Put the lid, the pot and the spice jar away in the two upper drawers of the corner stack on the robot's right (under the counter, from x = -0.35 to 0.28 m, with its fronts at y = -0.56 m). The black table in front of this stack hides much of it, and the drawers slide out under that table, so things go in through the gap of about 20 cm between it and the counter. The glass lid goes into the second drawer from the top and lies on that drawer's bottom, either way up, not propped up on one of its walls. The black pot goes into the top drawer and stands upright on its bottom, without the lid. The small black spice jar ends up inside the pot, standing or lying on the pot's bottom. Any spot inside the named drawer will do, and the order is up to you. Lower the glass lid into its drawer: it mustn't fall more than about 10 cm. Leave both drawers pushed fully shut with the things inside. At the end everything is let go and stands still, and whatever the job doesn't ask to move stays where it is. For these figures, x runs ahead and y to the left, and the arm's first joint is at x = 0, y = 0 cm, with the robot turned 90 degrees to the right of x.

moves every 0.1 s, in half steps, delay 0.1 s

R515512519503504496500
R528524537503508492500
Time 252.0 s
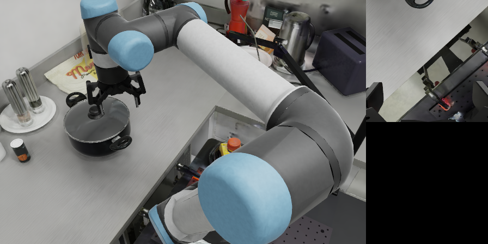C545 R459652412501600501595498530085

R562552577506518487500
R594576610509528481500
R624596638512536478500
R645608653514540476500
R661612658516544476500
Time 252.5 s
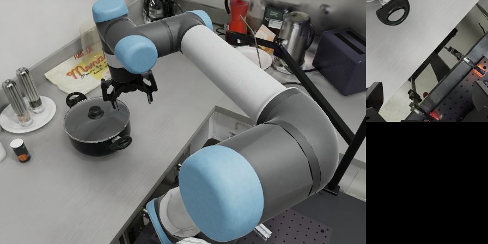C545 R470661427510599506598489518085

R671614657518546477500
R682612653522548479500
R689610648523550481500
R698604641527550486500
R703600634530552489500
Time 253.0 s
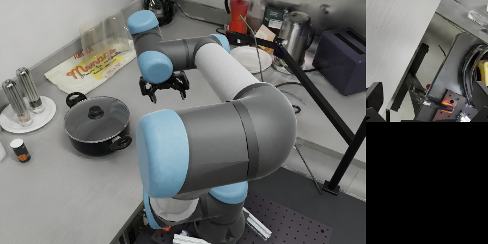C545 R496677451522597513597479492085

R711594625534552491500
R716590616538552492500
R707578600537548494500
R693568584537544496500
R656552560531534497500
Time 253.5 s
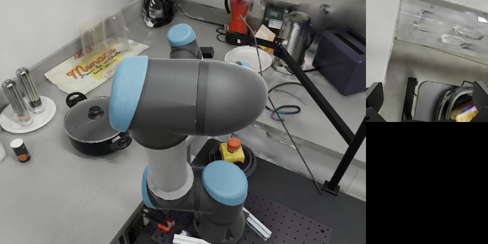C545 R527690471531592524590480463085

R623540542527526498500
R581526523516516499500
R549518512510510500500
R526512502504506499500
R512510498
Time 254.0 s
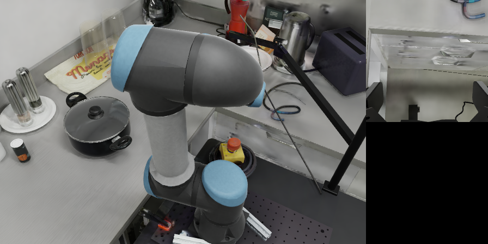C545 R542694476535588531586484451085

R505508497
R503508496
R501506496
R501504496
R498502498
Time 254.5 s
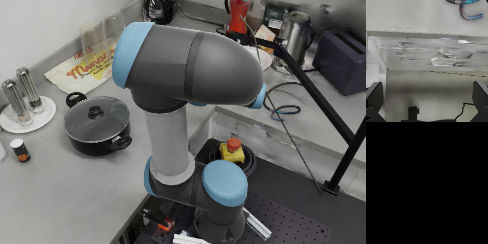C545 R543695476535588531585483450085

hold
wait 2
R515520492487502496495
R533540485473504492495
R571578465446508481485
R601608450421510473485
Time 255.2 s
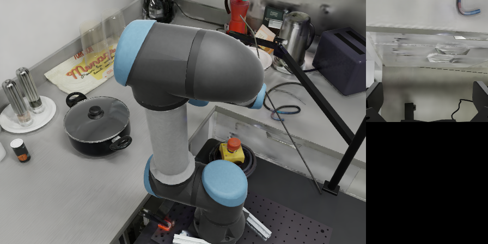C545 R545698474538590524584478450081

R627630431396508465478
R641642419380506462479
R646644412369498460476
R649644407360490463478
R644636410355478468476
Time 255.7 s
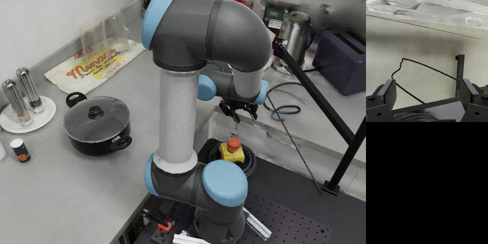C545 R564719463554579471575439472059

R639632415352470474479
R633626428353460484480
R628624438353454492482
R622626459355446505491
R620628475356444515493
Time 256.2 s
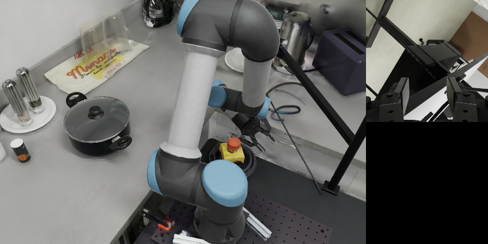C545 R585738450570534437566435538032

R615640502358438524500
R611650526361434530500
R601664555365430533500
R591676578369424535500
R568680590371422536500
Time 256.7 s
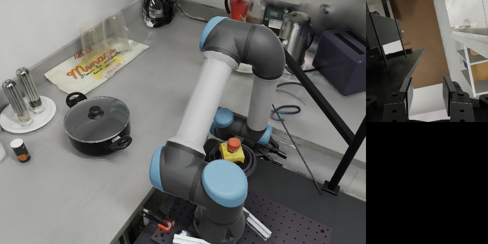C545 R601759453588502452548491587030

R547682599371420536500
R523680597369426533500
R501676591365430531500
R487664579362442524500
R477652567361454518500
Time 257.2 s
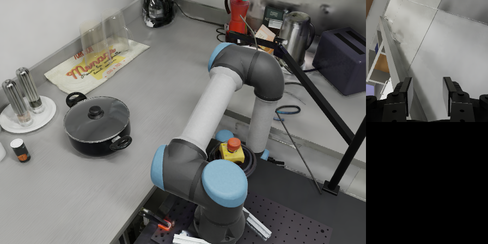C545 R607786467600499490508558581030

R474628550373468510500
R474608538386480504500
R477588529403490500500
R480572523417498497500
R485562520430502497500
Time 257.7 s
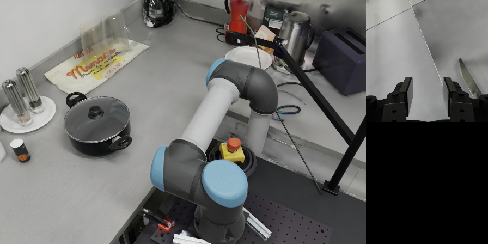C545 R603803473600502503497594533030

R485554516438506496500
R488546514448508496500
R488540512454508497500
R492528509468506497500
R495520505480504499500
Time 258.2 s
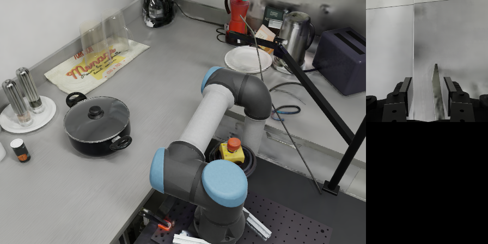C545 R601810476600501500499600505030

R497512504490504498500
R500506502
hold
hold
hold
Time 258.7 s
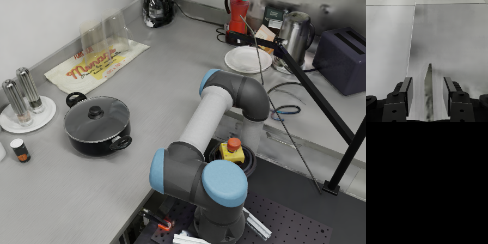C545 R601811476600500499500600500030

hold
R513500510
R525500518
R537500524500500500492
R542500527500498502492
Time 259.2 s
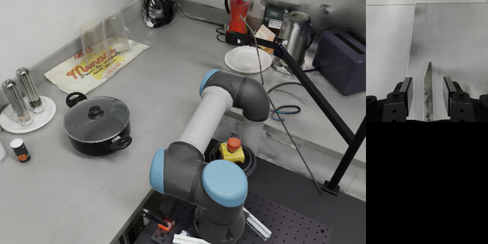C545 R602811477600500498500600500030

R535500520500498502492
R524500514
R515500508500500500490
R509498506500500500492
R508498503500500500488
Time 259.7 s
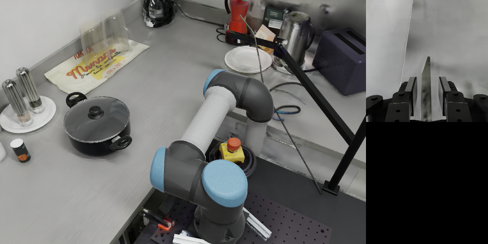C545 R606812480600500499500600500022

R506498501500500500488
R504498501500500500492
R504498501500500500494
R496492497500500500488
R500500500500500500489
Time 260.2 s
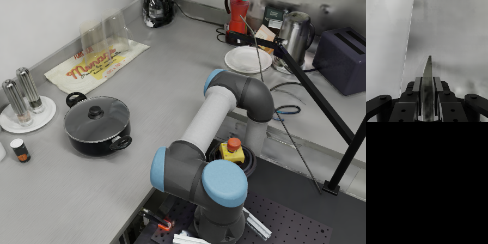C545 R606811480600500499500600500010

R500500500500500500490
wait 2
R492500487493500503490
R484500473487502508490
R475500455478502513490
R467500440469502517490
R461500429464502521490
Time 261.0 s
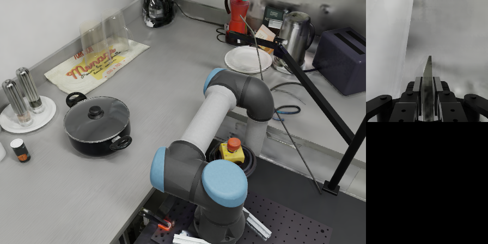C545 R605811477600503498497600494010

R456498420462502522490
R455500416460500522490
R453500413460500524490
R453500413460500524490
R451500413460500524490
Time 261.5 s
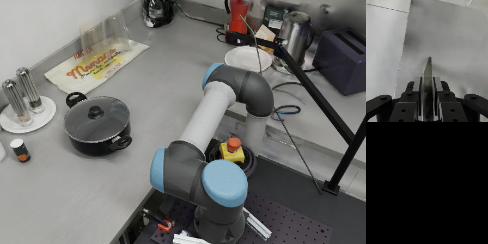C545 R599811467599514497486596476010

R452500411460500524490
R452500411458500524490
R452502411458498524490
R451502413457498526490
R451502413457498526490
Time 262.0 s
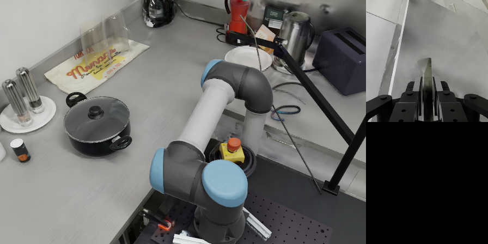C545 R592810455597524493475587457010

R451504413457498526490
R451504413457500526490
R453504413457500526490
R453506413457500526490
R453506415457500526491
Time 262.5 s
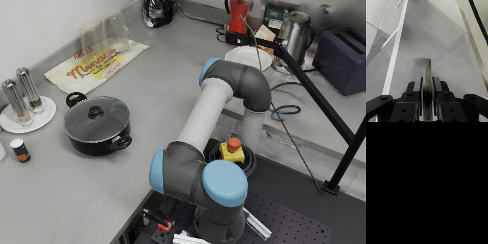C545 R586810444593534487465572440009

R458506424462500522491
R500500500500500500491
hold
R506498513507500495491
R511500522507500495491
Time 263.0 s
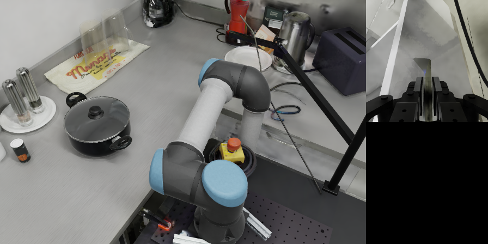C545 R584810442592536486464569437009

R514500527
R513500522
R509500518
R506498511
R503498509
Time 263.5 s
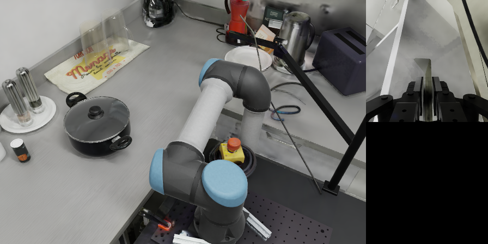C545 R586810444593535486464570438009

R501498504
R501498504
R501498504
R495500493497500504491
R489500482493500507491
R481502467488500510491
R475502455484500512491
R468504446479500515491
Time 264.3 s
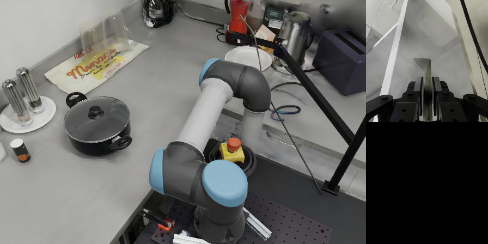C545 R585810442592536485463567436009

R465506440477500517491
R467506442477500515491
R470506447477500515491
R476506460484500512491
R484506471489500508491
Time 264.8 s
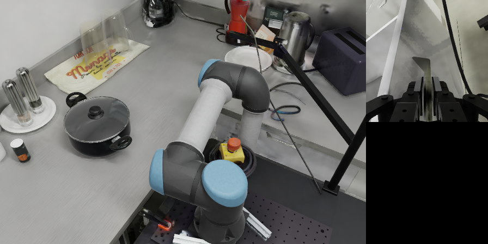C545 R581810436589541481458558430008

R487508480493498505514
R490508484495498503514
R490508484500498500514
R492508485504500499514
R492506487504500499507
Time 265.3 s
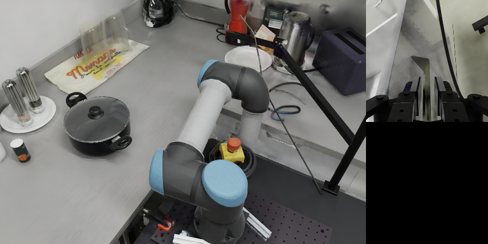C545 R580810434589541480458556429022

R494504489
R495502493
R495500493
R497500495
R497500495
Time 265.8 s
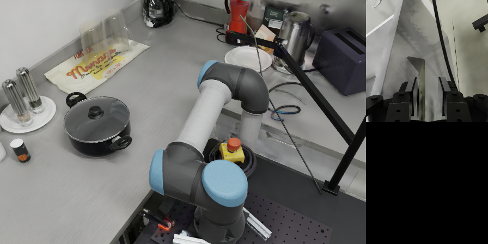C545 R579811433589541481458557430022

R497500495
hold
hold
hold
hold
